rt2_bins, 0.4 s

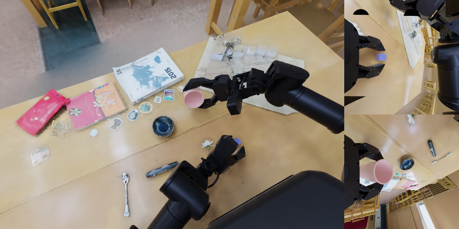R 480 -168 100, 44 67 -60, 60 27 75, 77. L 241 -254 26, 23 -79 -57, -96 -28 1, 52. Camera 166 66 741, 39 -19 -90, -45 -90 0

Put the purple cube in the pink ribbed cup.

0 128 128 128 128 128 128 169 129 127 129 127 126 127 255
